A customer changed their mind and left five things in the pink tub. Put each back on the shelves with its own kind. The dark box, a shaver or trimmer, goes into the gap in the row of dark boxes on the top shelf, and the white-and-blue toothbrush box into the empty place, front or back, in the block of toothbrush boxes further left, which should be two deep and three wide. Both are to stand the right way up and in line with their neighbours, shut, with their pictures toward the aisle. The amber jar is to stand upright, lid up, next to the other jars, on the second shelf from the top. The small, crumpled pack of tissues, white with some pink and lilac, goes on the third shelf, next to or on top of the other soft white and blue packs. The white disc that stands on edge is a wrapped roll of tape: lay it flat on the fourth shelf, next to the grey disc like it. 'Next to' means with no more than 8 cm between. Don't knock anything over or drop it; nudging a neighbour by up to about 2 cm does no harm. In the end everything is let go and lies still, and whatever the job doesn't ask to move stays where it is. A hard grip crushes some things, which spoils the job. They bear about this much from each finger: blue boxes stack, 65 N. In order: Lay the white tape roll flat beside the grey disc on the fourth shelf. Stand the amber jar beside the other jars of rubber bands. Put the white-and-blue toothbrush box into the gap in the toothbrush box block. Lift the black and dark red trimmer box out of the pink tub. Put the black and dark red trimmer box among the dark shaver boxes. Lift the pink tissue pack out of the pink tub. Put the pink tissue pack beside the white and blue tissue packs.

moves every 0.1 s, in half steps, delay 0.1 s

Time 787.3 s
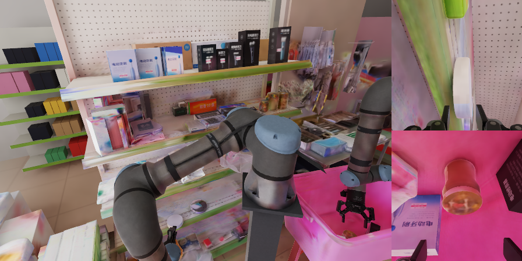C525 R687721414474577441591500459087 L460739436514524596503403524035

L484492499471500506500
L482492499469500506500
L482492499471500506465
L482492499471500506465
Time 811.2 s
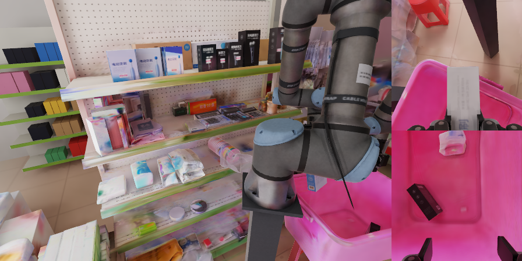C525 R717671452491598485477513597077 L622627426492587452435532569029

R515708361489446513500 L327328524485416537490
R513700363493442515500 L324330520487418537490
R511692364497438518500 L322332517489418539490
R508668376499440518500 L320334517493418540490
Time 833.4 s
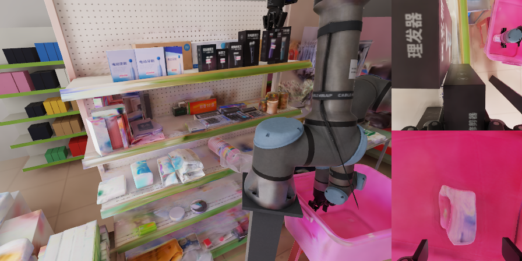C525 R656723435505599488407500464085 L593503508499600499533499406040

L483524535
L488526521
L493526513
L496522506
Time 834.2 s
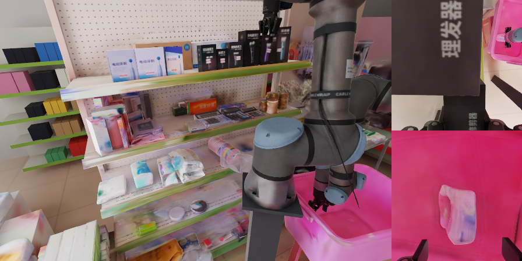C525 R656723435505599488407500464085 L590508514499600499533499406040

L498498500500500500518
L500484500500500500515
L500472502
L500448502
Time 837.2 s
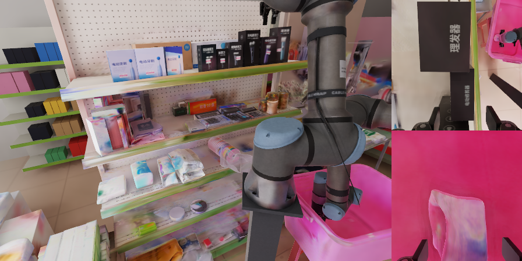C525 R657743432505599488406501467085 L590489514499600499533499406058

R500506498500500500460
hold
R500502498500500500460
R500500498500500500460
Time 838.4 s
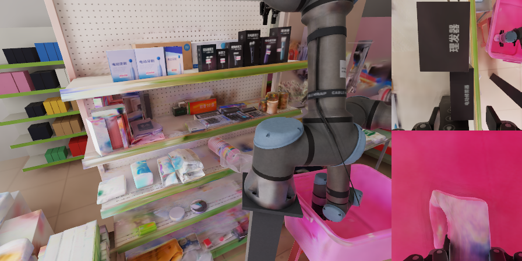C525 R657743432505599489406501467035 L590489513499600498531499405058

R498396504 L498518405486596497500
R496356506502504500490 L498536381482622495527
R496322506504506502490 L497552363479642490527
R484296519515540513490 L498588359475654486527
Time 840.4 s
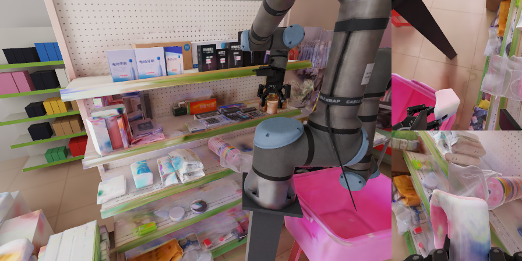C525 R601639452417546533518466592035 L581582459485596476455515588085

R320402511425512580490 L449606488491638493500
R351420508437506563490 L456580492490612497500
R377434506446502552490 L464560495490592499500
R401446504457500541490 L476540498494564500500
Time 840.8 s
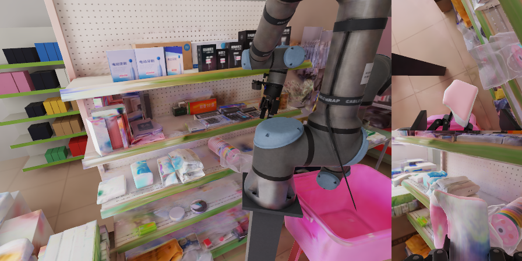C525 R582629454408528527528498596035 L576593458477596483504518598085

R419456503463500533490 L484526499496540500500
R444468501474500522490 L492516497498522500500
R464478501485500515490 L496510498498510500500
R480488500491500507490 L498506498
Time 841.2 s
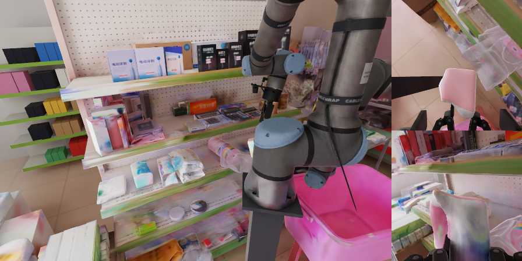C525 R571623454405518523527519594035 L574597458474596487525520595085

R490492501 L498504498
R494496500
R496498500
R498498500
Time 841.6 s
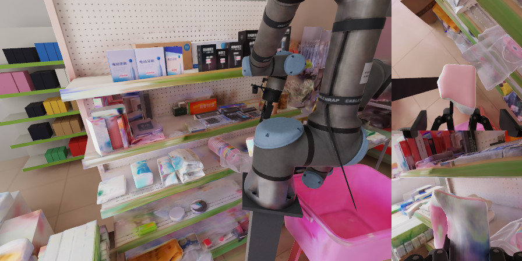C525 R570622454404517523526521594035 L573597458474596486526521594085

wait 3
L482510495
L463522489500500498500
L455546486
L453566484
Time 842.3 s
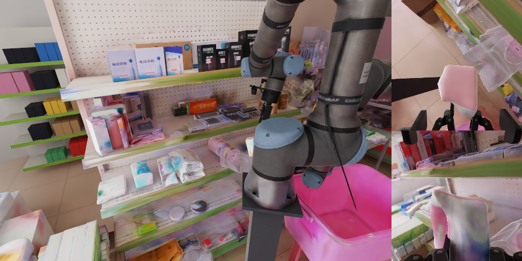C525 R570622454404517523526521594035 L571599457475596486525521594085

L457584484
L463598483
L469594483
L473588486
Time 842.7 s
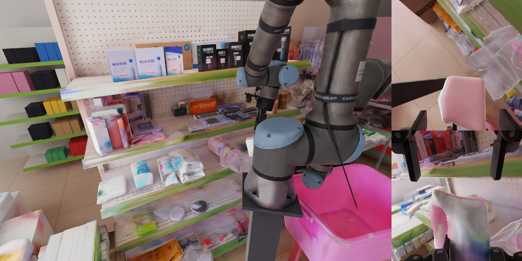C525 R570622454404517523526521594035 L566608456475596486525520595085

L479572488
L483560491
L489540493
L492526495
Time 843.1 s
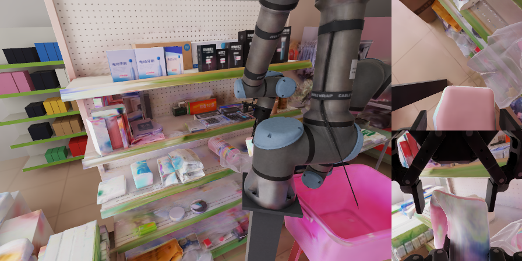C525 R570622454404517523526521594035 L563618454475596486525520595085

L496514498
L498506500
L500504500500502500460
L500502500500502500460
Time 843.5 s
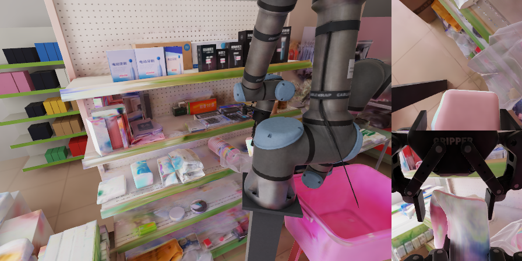C525 R570622454404517523526521594035 L563619454475596486525520595085

L500500500500502500460
hold
L500500500500500500460
L500500496498500500460
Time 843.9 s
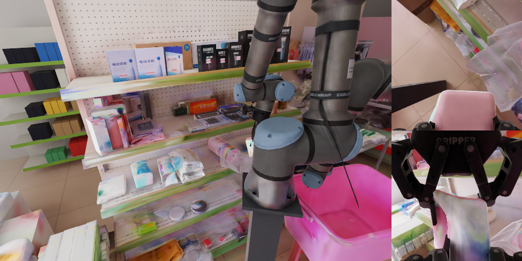C525 R570622453404517522525521594035 L563619455475596487526520595050

R503500508 L501502492496500500460
R503500508 L501502492496500500460
R503500510 L501502492496500500460
R503500510 L501502490496500500460
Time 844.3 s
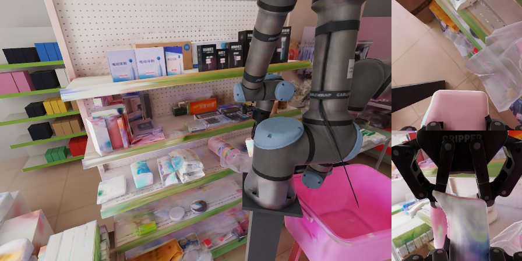C525 R570622453404517522525521594035 L563619455475596487526519595041

R503502510 L501502490496500500460
R503502510 L499502490496500500460
R503502510 L499504490
R503502510 L499504490
R503502508 L501504490
R505502508500502500540 L501504490
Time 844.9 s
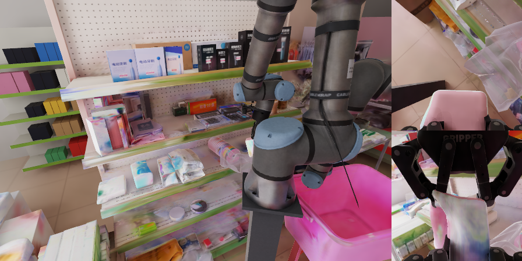C525 R570622453404517522525521594035 L563619455475596487526519595041

R505500508500502500540 L501502490
R505500508500502500540 L501502490
R505500508500502500540 L501502490
R522498506500502500540 L501502490
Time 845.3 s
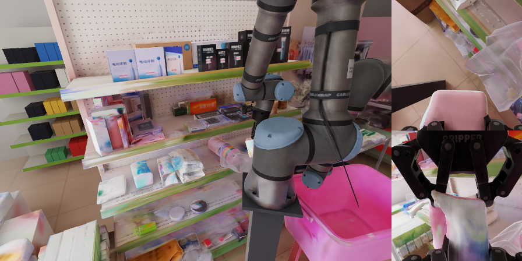C525 R570622453404517522525521594046 L563619455475596487526520594040

R535494495500500500530
R561490485500500500514
R582484479500500500510
R596482476502500500508
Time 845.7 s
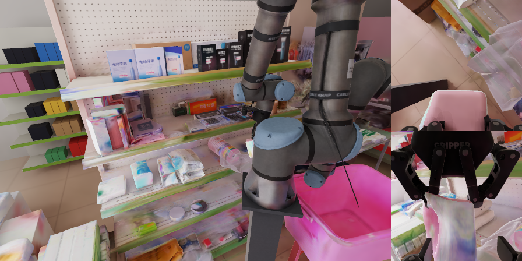C525 R575621453404517523526521594082 L563620454475596485526521594040

R604480474
R582484479 L480506494502488502490
R557490485 L461512487502476502490
R533494491 L422522472503452506490
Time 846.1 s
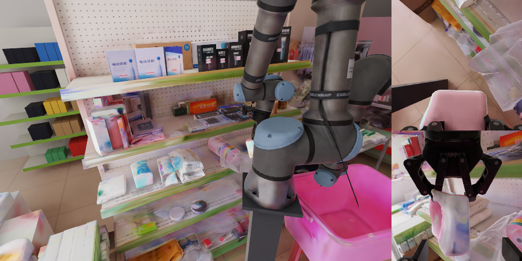C525 R585620451404517523526521594085 L562620453475596485525521594040

R517496493 L391532457505434508490
R506498497 L353540438509408513490
R502498498 L324546423513388517490
L301544411516374521490
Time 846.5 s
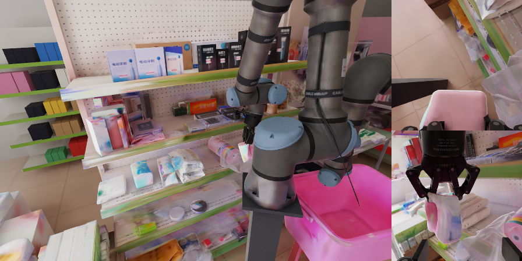C525 R588619450404517523526521594085 L551623449476595481500519598040

L287542402520366526490
L280536400524364528490
L276532397526366530490
L271526401530370531490
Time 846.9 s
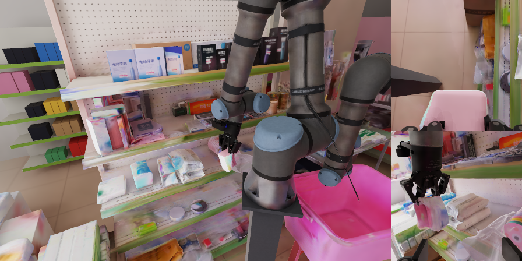C525 R588619450404517523526521594085 L526628438479595477448509585040

L269522403532374531490
L265520410536382531490
L262520416538388529490
L259524426544398528490
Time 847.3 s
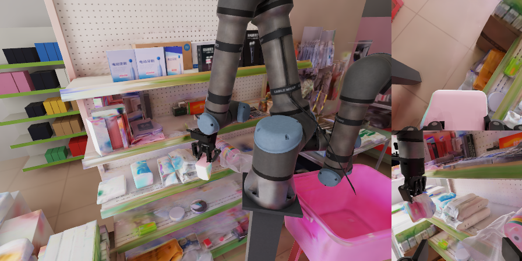C525 R588619450404517523526521594085 L495631426479595478410489541040

L254526436548404526490
L251528449554414523490
L249532459560422521490
L247534473569432520490
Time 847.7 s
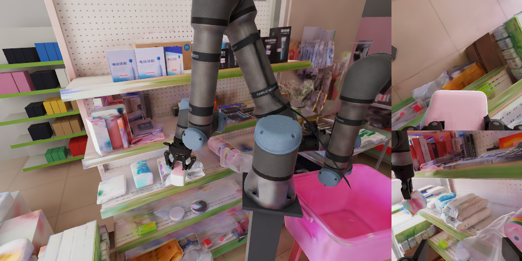C525 R588619450404517523526521594085 L470634420476596487403476505040

L247536481575442518490
L246538493583452517490
L245538501591462516490
L254542516601476514490
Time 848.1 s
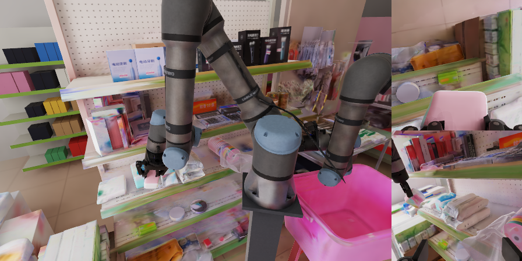C525 R588619450404517523526521594085 L436639418469594513409474469040

L263546527607488513490
L296552539605500511490
L328556546602508508490
L370556545586514507490
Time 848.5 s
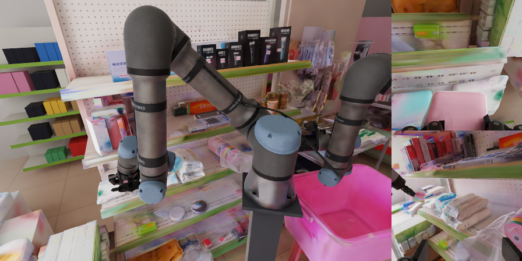C525 R588619450404517523526521594085 L409645423464579550411487456040

L404554542574516506490
L435552535558514505490
L453548530548514504490
L470536520532510503490
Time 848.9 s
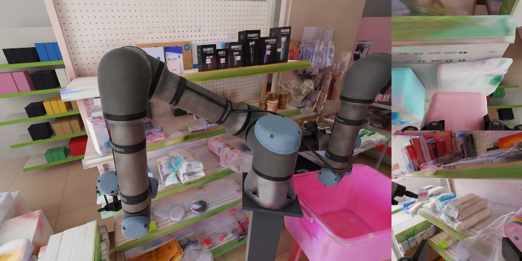C525 R588619450404517523526521594085 L398651427466562571409497459040

L481524512520506502490
L490514505512504501490
L494508502506502500490
L498504500
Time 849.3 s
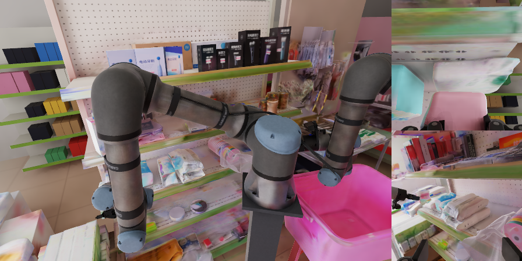C525 R588619450404517523526521594085 L396654430468553578408501462040

hold
hold
hold
hold
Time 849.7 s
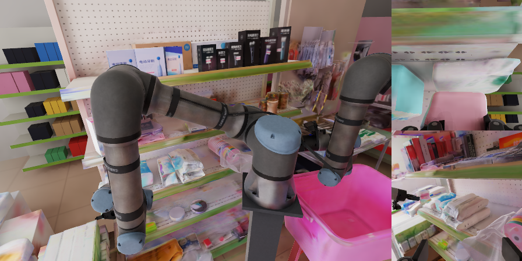C525 R588619450404517523526521594085 L396655430468552579408501462040

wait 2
L495504518504500504490
L487506535509502509490
L479506556509502509490
L474504572509502509490
L469500582505502506490
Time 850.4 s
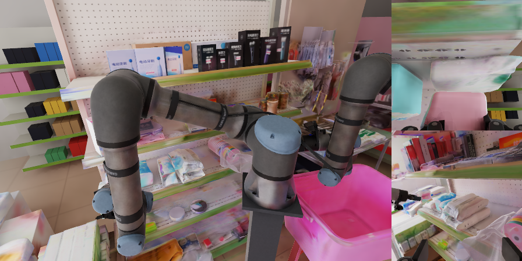C525 R588619450404517523526521594085 L394656434467549581407499462040

L467496588
L469498582
L470502576
L479514556
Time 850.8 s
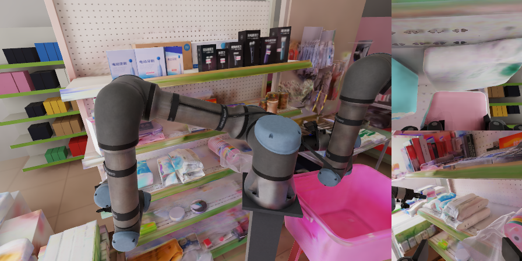C525 R588619450404517523526521594085 L390655442466547581407498463040

L485524539
L492528525
L495528514
L497520508
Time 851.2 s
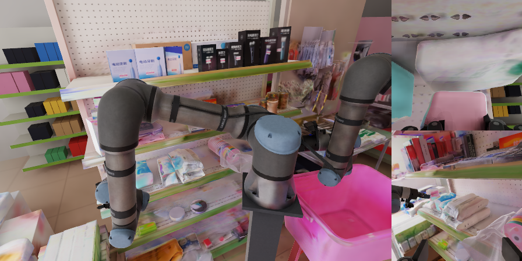C525 R588619450404517523526521594085 L388658448466547581407498463040

L498514504
L500508504500500500540
L502504502500500500540
L506502502500500500540
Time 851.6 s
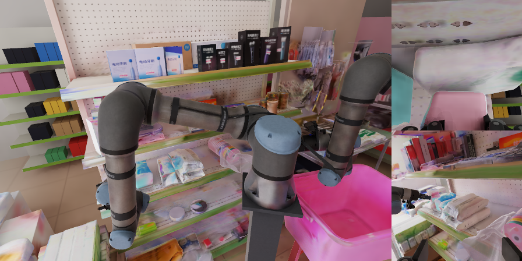C525 R588619450404517523526521594085 L388660448466547581407498463040

L508500505500500500540
L510500505500500500540
L512500505500500498526
L510500505500500498510
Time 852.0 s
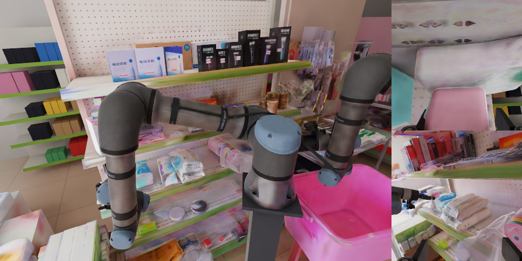C525 R588619450404517523526521594085 L389660449466547582407498463080

L510500505500500500508
L511494493
L511488483
L517478465
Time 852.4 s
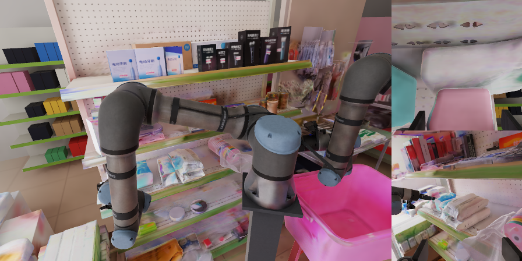C525 R588619450404517523526521594085 L390660449467547582407498463087

L520468451
L525458436
L530452424
L530454426
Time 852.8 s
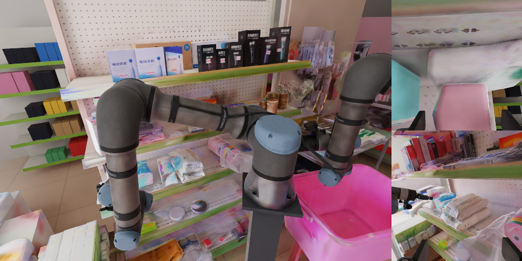C525 R588619450404517523526521594085 L392657444466547581407498463087

L528456432
L520468451
L513478469
L507486483
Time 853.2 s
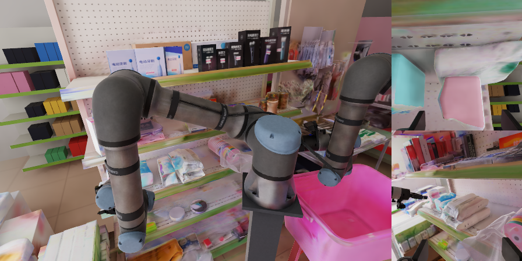C525 R588619450404517523526521594085 L395652436466547581407498463087

L505492490
L502494496
hold
hold
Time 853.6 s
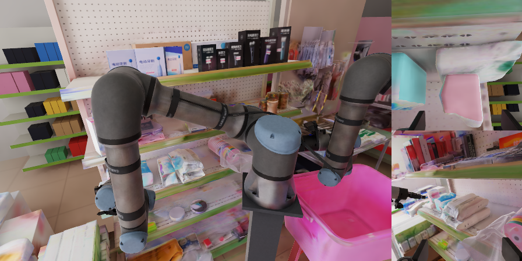C525 R588619450404517523526521594085 L396651434466547582407498463087

L498502504
L498502504
L498502504
L498502502
hold
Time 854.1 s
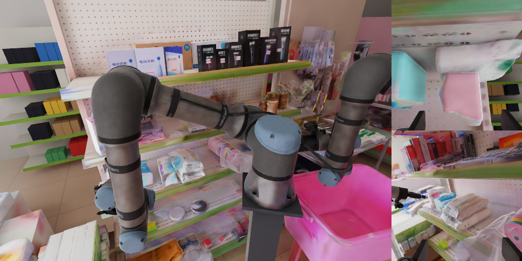C525 R588619450404517523526521594085 L396650434466547582407498463087

L500504500
hold
hold
hold
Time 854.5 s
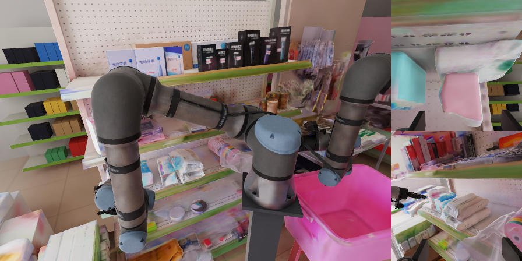C525 R588619450404517523526521594085 L396651434466547582407498463087

hold
hold
hold
hold
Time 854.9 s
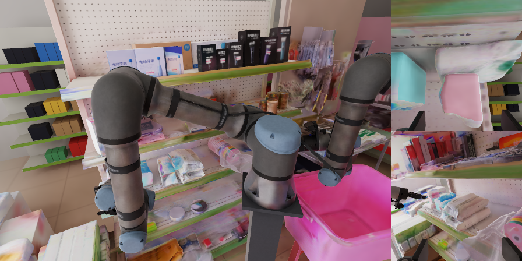C525 R588619450404517523526521594085 L396651434466547582407498463087

hold
hold
hold
hold
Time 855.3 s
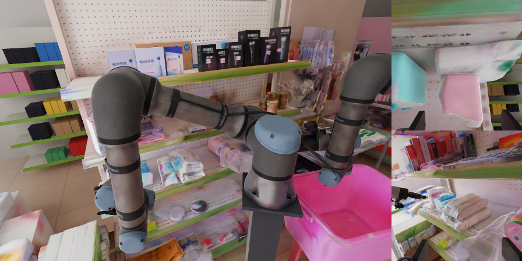C525 R588619450404517523526521594085 L396651434466547581407498463087

hold
hold
hold
hold
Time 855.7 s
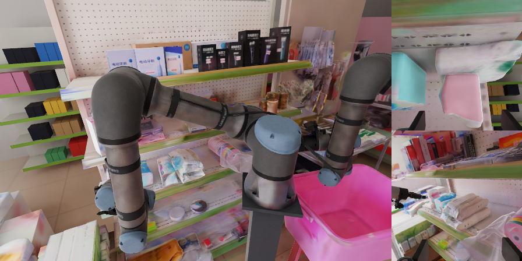C525 R588619450404517523526521594085 L396651434466547581407498463087

done
